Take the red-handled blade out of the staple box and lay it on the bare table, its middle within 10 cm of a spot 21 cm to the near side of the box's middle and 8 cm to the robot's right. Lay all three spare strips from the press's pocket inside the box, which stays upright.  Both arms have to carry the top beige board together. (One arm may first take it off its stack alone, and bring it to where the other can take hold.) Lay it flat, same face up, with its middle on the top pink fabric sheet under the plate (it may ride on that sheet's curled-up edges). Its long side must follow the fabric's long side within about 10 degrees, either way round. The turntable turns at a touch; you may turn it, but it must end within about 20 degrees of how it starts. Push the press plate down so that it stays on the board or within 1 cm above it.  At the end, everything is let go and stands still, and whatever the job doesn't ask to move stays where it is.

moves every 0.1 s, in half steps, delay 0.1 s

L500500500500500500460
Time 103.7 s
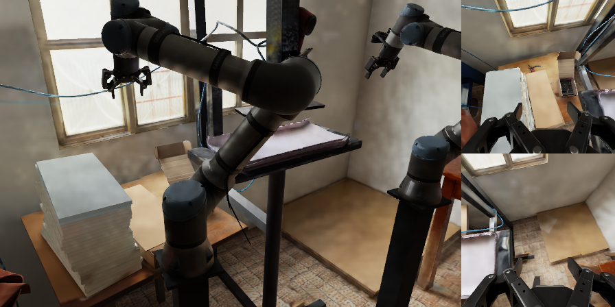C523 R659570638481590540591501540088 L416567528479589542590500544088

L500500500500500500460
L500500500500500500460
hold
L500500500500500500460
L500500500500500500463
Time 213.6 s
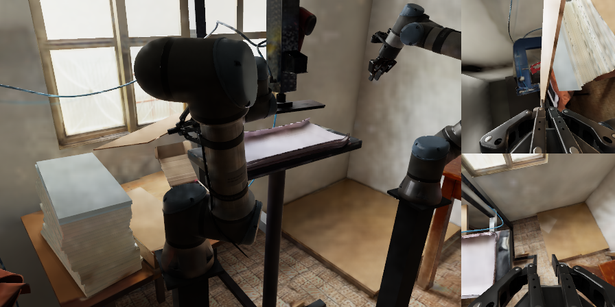C523 R659570638481590540591501540032 L455582484405518473521597490004

L461530421490546511497
L471526446492534507497
L480518468496522505497
L488512483496512503497
L495506493499506502497
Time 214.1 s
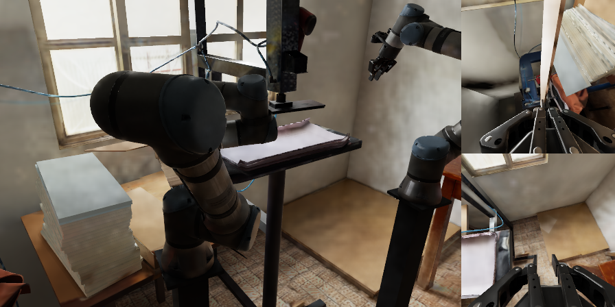C523 R659570638481590540591501540032 L450585473401512494513597481004

L499504497
hold
hold
L506506519501508498497
L528518561504522497497
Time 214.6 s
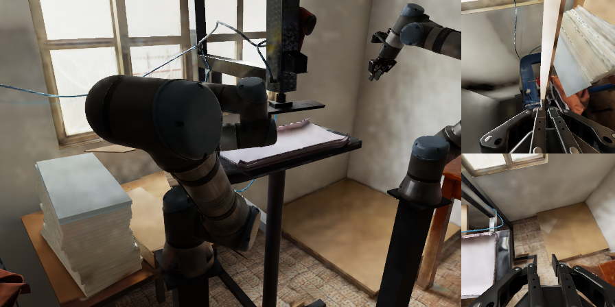C523 R659570638481590540591501540032 L449586472401511496512597480004

L564536616510542494497
L606552663515560492497
L641562686518572491497
L658560677518574491497
L642550642514562494497
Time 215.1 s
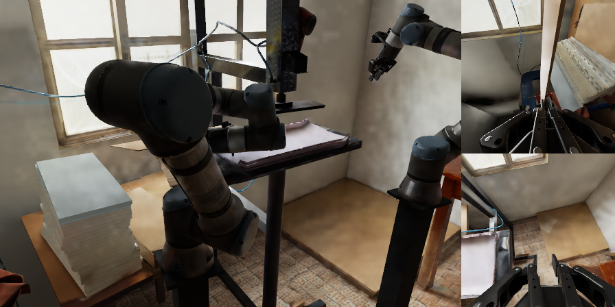C523 R659570638481590540591501540032 L460592489403514519511598483004

L606534594511544496497
L567520555506526496497
L535510528504514497497
L518504513501506498497
L508502506
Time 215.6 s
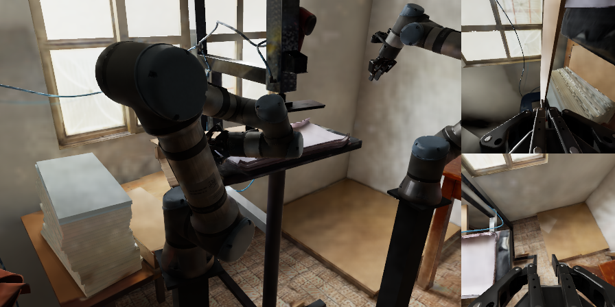C523 R659570638481590540591501540032 L475597503410515541510599486004

L505502504
hold
hold
hold
hold
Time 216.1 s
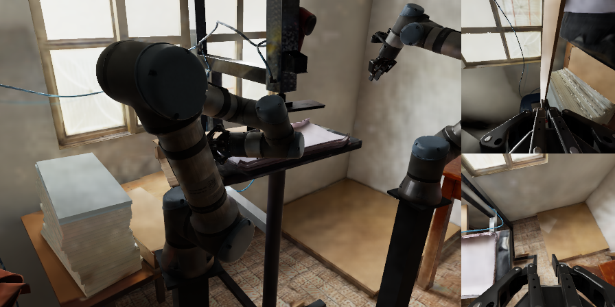C523 R659570638481590540591501540032 L475597504410515541510599486004

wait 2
R498500499
R496502498499504502500
R493502497497506501500
R489502495496508503500
R486504493494510504500
R482504491494512504500
R478504490493516505500
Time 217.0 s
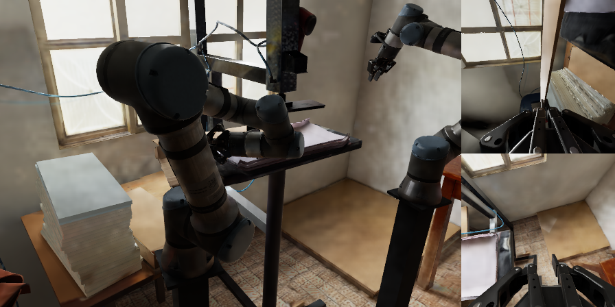C523 R658570637481590539593503538032 L475597504410515541510599486004

R475504488493518505500
R473504487490520506500
R469504485490522506500
R468506484489524508500
R465506481488528507500
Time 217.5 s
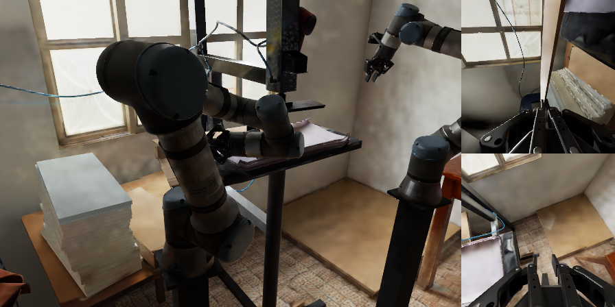C523 R654571635482591537596507528032 L475597504410515541510599486004

R463506480488530507500
R460506476488532507500
R459506475488534507500
R458506473488536507500
R456506472488538507500
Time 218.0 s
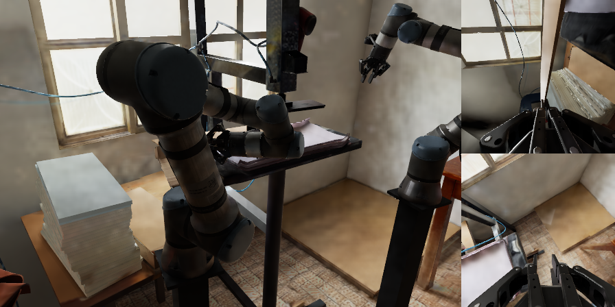C523 R649572632484593534598512513032 L475597504410515541510599486004

R455506469488538507500
R454506467488540507500
R453506464488542507500
R452506461488544507500
R451506458490546506500
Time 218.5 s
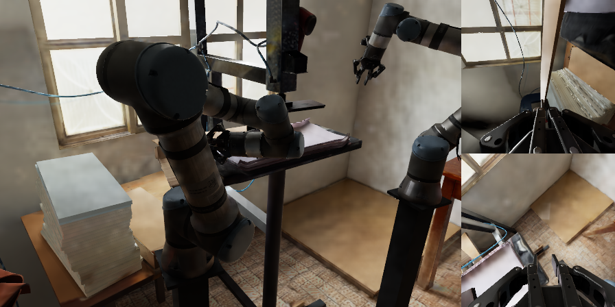C523 R642573627487594531598516491032 L475597504410515541510599486004

R451506458490548506500
R452504457491548505500
R453504455493550505500
R454504453493552505500
R453502450495552506500
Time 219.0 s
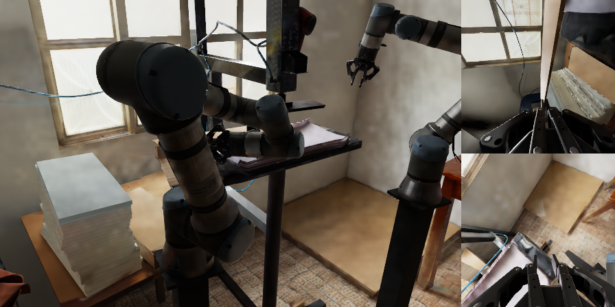C523 R635573621491595528592519467032 L475597504410515541510599486004

R454502449495554506500
R454502449497554505500
R456500448499554506500
R457500446499554506500
R458498444501554507500
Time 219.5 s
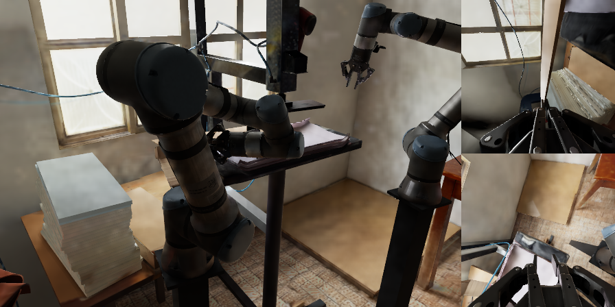C523 R628574613496596528579520442032 L475597504410515541510599486004

R461498443503556508500
R461498443505556509500
R462496441507556508500
R464496442507556508500
R464494440508556511500
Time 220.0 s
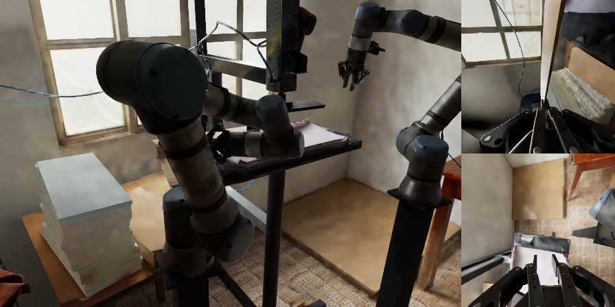C523 R622574605500595530558524422032 L475597504410515541510599486004

R466494441510556512500
R466492441512554512500
R469492440513554515500
R471490441514554516500
R472490439514552516500
